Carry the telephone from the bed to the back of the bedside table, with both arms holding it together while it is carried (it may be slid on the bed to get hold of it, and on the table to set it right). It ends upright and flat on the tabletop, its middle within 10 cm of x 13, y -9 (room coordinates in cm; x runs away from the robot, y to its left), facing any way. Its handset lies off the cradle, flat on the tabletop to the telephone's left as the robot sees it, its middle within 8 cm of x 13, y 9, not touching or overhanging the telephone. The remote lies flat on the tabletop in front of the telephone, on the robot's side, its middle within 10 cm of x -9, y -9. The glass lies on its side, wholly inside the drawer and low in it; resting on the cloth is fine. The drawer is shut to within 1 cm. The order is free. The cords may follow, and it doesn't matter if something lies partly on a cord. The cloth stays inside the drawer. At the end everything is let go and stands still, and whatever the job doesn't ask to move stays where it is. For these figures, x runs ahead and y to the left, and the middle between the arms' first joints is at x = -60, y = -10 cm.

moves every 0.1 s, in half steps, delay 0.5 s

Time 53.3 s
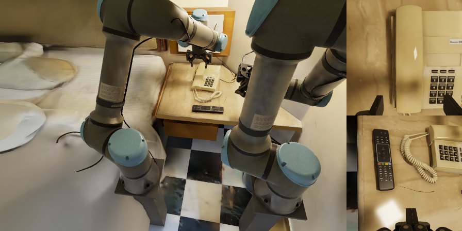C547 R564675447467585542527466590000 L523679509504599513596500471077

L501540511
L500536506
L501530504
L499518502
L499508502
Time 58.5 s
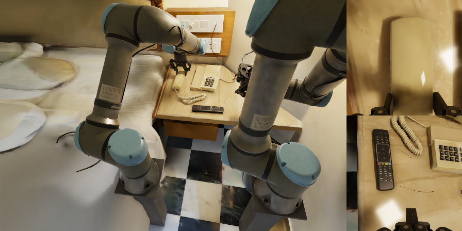C547 R564675447467585542527466590000 L495702524500600501596500471053

L500500500500500500522
L500500500500500500516
hold
hold
hold
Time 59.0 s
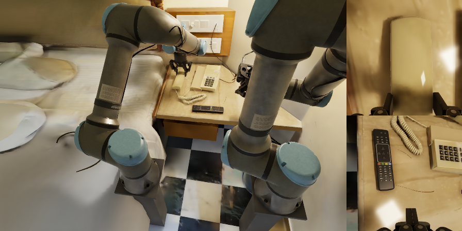C547 R564675447467585542527466590000 L495703524500600501596500471056

L500486500
L500472500
L500436500
L502410501
L498390480
L497388461
L490398437
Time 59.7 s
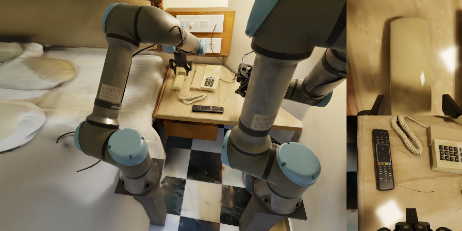C547 R564675447467585542527466590000 L495702524500600500596500471075

L488410430
L490438442
L495456460
L498480482
L498490493
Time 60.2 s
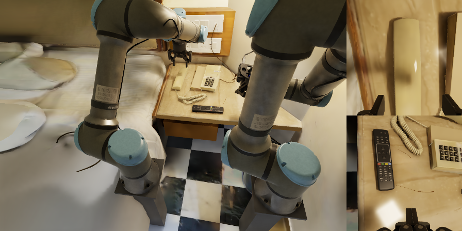C547 R564675447467585542527466590000 L495684520500600501596500471075

hold
hold
hold
hold
hold
